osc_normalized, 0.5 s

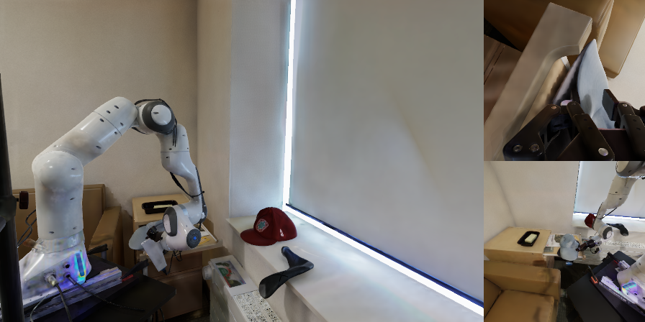R 380 52 8, 22 91 -34, -24 39 89, 37. Camera -369 -801 521, 88 45 -12, 46 -89 2

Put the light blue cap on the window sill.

[0.001, 0.000, -0.001, 0.000, 0.000, 0.000, 0.19]
